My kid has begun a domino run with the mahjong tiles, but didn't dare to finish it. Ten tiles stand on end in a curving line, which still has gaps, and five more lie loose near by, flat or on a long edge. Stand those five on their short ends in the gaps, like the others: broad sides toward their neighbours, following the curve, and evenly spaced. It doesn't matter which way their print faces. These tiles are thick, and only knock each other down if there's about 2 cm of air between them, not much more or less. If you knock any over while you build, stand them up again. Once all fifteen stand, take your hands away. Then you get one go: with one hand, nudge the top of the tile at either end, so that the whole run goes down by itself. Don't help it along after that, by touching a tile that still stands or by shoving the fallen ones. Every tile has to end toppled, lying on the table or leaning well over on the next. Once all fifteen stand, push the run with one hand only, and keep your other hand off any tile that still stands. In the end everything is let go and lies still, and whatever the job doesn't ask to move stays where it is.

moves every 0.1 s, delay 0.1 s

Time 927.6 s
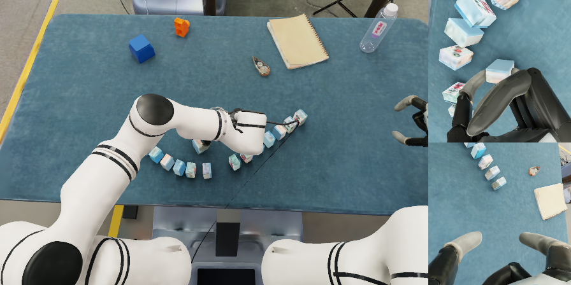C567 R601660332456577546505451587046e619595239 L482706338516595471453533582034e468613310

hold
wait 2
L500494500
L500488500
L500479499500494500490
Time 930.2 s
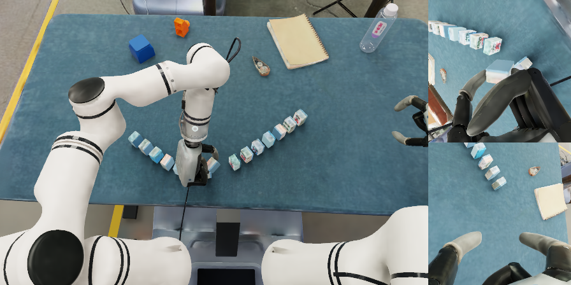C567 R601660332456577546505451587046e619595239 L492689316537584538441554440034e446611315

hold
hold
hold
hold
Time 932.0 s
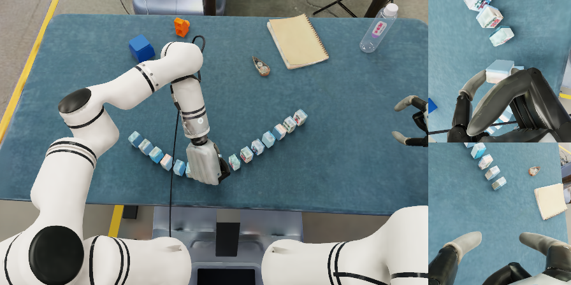C567 R601660332456577546505451587046e619595239 L496691319506592539497539408034e440617313

L506507502496483500490
L505509501496484499490
L505510501496486499490
L504515501497488500490
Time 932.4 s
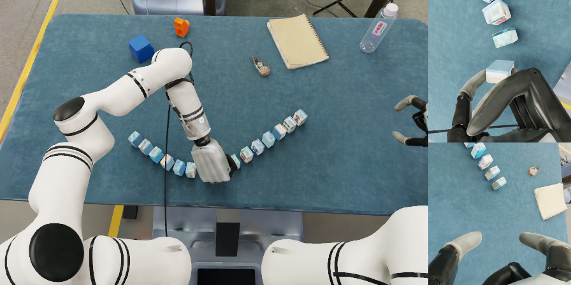C567 R601660332456577546505451587046e619595239 L498694320496594534520534408034e436621311

L504518501497490500490
L501520500498495500490
L500519499
L500515498
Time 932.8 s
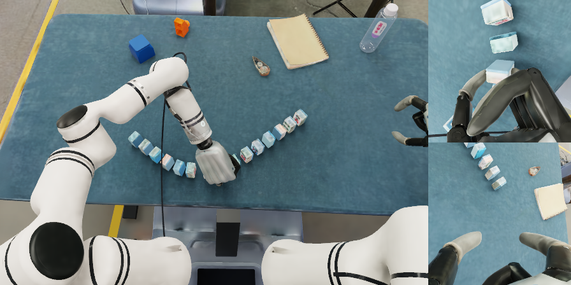C567 R601660332456577546505451587046e619595239 L499701321493595530530531410034e436625310

L501512498
L501508499
L501506499
L501503499500500500526
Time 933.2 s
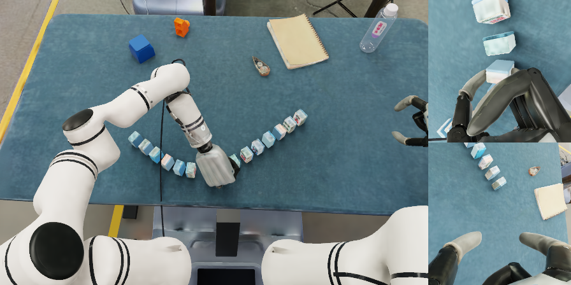C567 R601660332456577546505451587047e619595239 L499706321492595530530531410034e438626309

L501502499500500500526
L500501499500500500513
L500501499500500500505
L500501499500500500505
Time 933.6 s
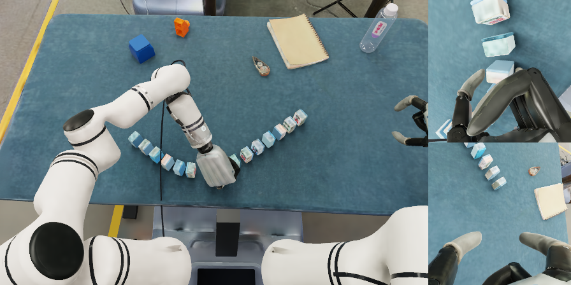C567 R601660332456577546505451587047e619595239 L499706321492595530530531410046e438627309

L500501499500500500505
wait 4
L500494500
L500489500
L500480501
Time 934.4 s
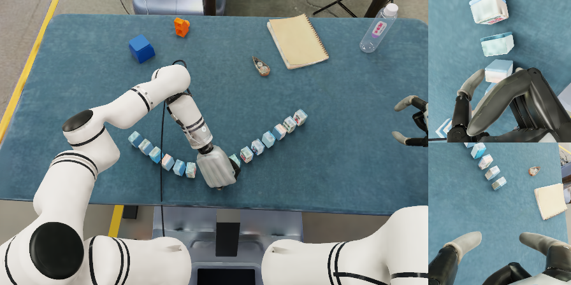C567 R601660332456577546505451587047e619595239 L499705320492595530530531410047e437627309

L499473501
L491476504498493496500
L483483506495486492500
L474488507493480490500
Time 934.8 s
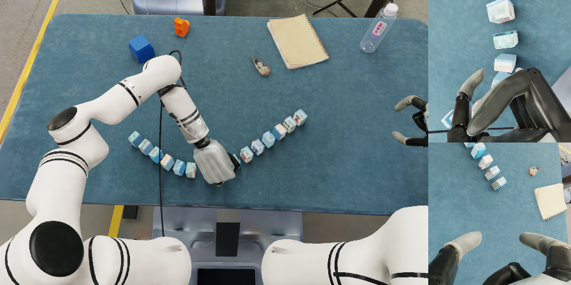C567 R601660332456577546505451587047e619595239 L497696321494596527538527411047e430625308

L472487507493477488500
L469487509492474487500
L467487509491473486500
L466487509491472486500
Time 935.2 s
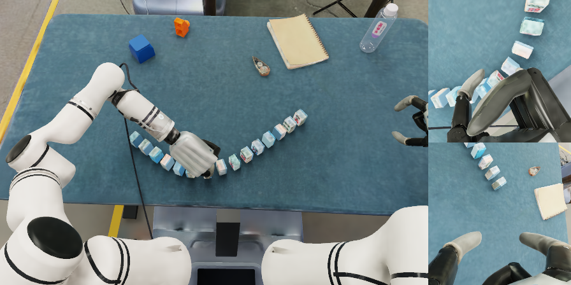C567 R601660332456577546505451587047e619595239 L485691323504599515568508428047e413631296

L466487509490472486500
L466487509490472485500
L465488508491472485500
L466488507491472485500
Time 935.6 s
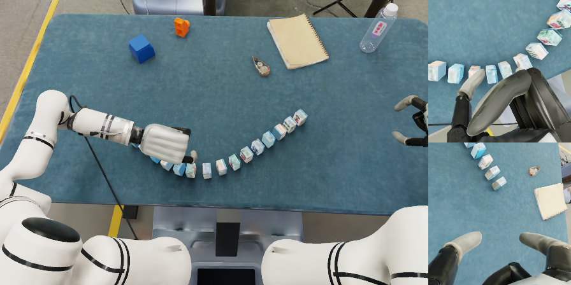C567 R601660332456577546505451587047e619595239 L472686327521598505591483461047e402636278

L467487508490472486500
L467487508490472486500
L466487508491472485500
L466488508491472485500
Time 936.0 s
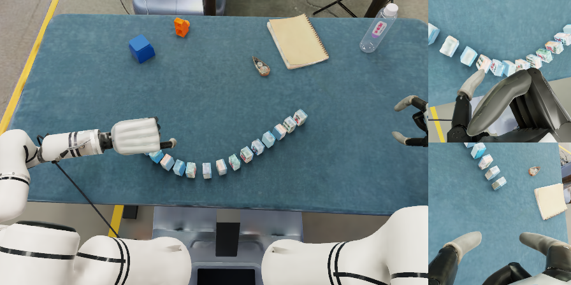C567 R601660332456577546505451587047e619595239 L458681330539592503592461503047e399640260

L467487508492472486500
L467487508492472486500
L466488508491471486500
L465488509491471486500
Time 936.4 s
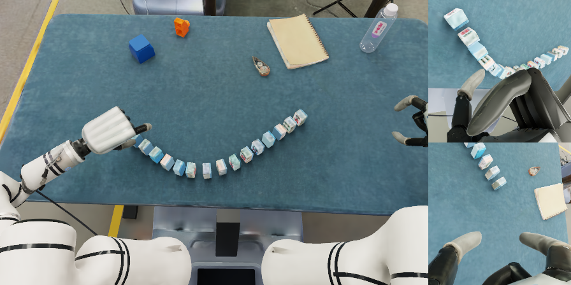C567 R601660332456577546505451587047e619595239 L444676333555583510572447544047e403643243

L465487509491472486500
L465487508491472486500
L465488508492472487500
L468490507492474488500
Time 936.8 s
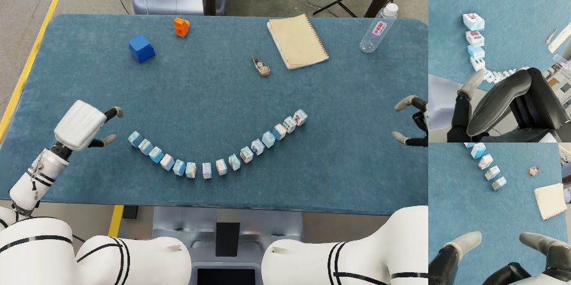C567 R601660332456577546505451587047e619595239 L430671336565572523535444575047e412644228

L470490506492476489500
L475492505493480491500e505489480
L478494504495483493500e500489485
L485496502496488494500
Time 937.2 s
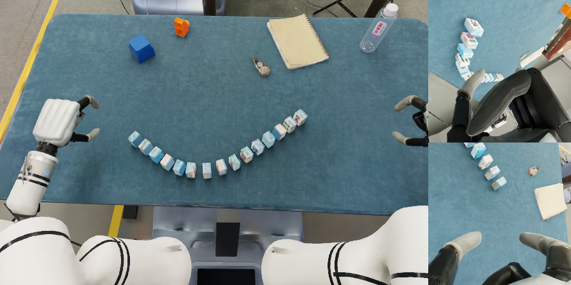C567 R601660332456577546505451587047e619595239 L419667339566565538500450586047e417642219

L489497501497491496500
L494499500498496498500
L497501500
hold
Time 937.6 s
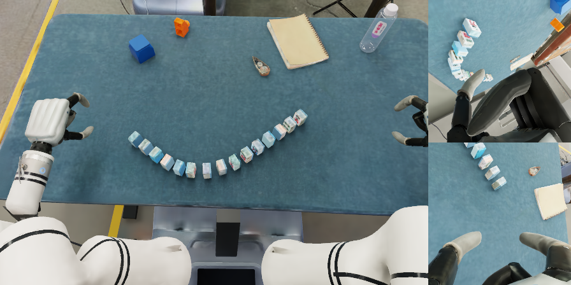C567 R601660332456577546505451587047e619596239 L416666340566563542489453588047e417640217

hold
hold
R495507505498500500500
R489514509496499500500
R480523514492498502500
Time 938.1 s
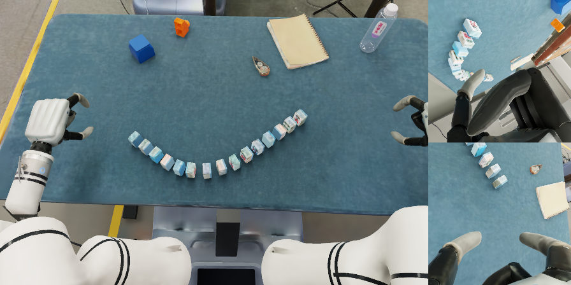C567 R600662333457579544504453588047e620596240 L416666340566563542489453588047e417640217

R477529518490498502500
R470536523488497502500
R465541526487497502500
R462543527486497503500
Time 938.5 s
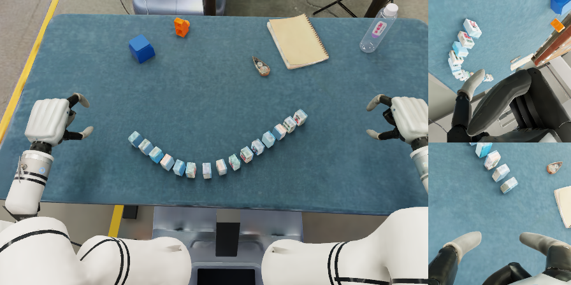C567 R591676341455584530502467594047e620602248 L416666340566563542489453588047e417640217

R461544528485497504500
R465541527486497503500
R467537524487497503500
R473531520490497502500
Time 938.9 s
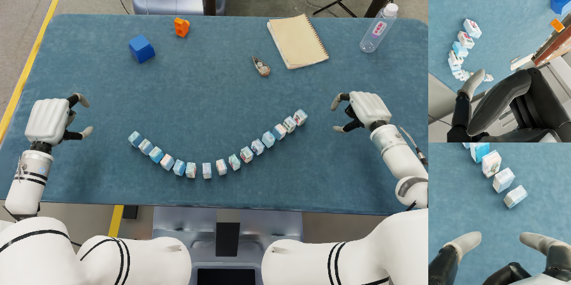C567 R577694352452587511500488599047e617611263 L416666340566563542489453588047e417640217

R476526517492497501500
R483520511493498501500
R486514508495499501500
R494508504
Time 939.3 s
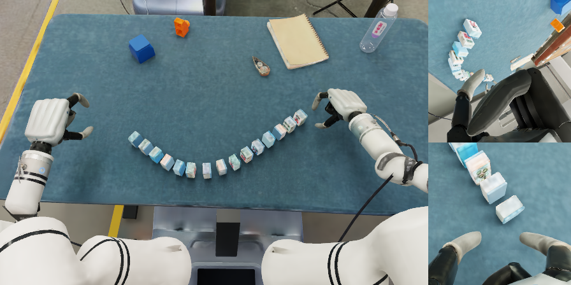C567 R569703358450587500497499600047e613615274 L416666340566563542489453588047e417640217

R496503500
R499501499
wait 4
R473501480
R447501460
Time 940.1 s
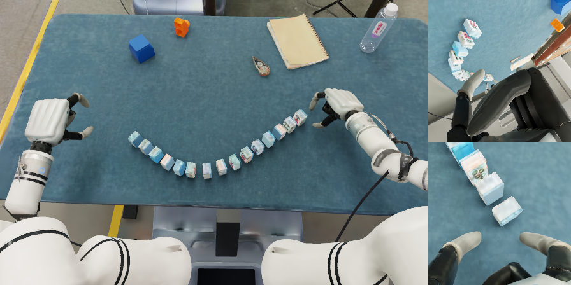C567 R567704358452588499497499600047e612616276 L416666340566563542489453588047e417640217

R457501469498500504500
R487499491499501503500
R504499502
R503499501
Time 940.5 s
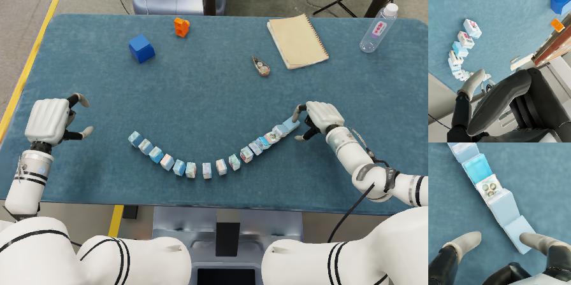C567 R554705349450586498496500600047e611619276 L416666340566563542489453588047e417640217

R502499501
R502499501
hold
hold
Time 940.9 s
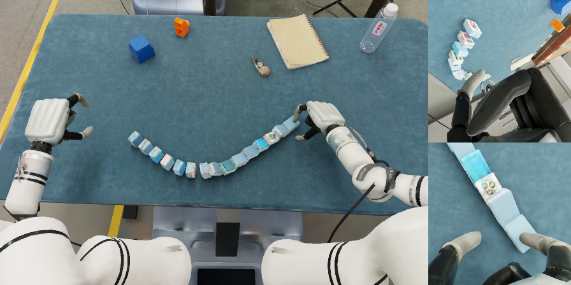C567 R555705349450587498496500600047e611619276 L416666340566563542489453588048e417640217

hold
hold
R506489505
R512478509
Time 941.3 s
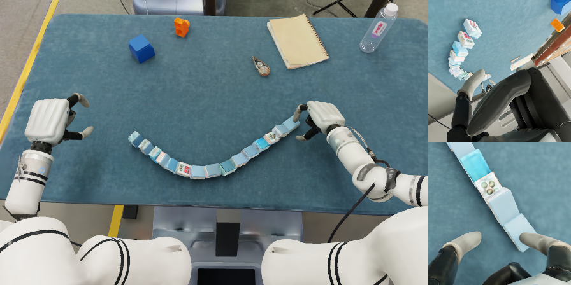C567 R555704349450587498496500600047e611618275 L416666340566563542489453588048e417640217

R515477505503500500500
R514483496505500499500
R522482488507501499540
R528475487509502499540
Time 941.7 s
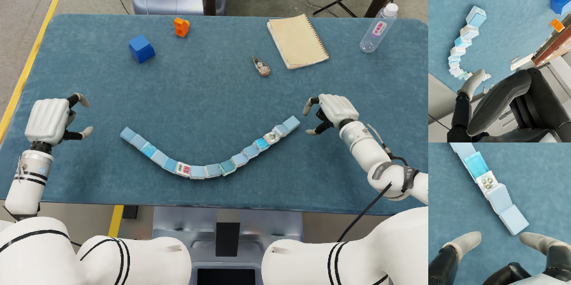C567 R561695349450586503497495600057e615612271 L416666340566563542489453588048e417640217

R538469484512503498527
R542463482514503498513
R547462480514503497507
R546461480515503497500
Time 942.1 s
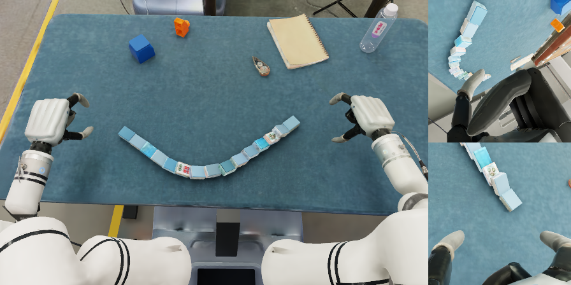C567 R576681342451585520501477597091e620605255 L416666340566563542489453588048e417640217

R543465482514503496500
R540469482512503497500
R532474485510502497500
R528479488508502497500
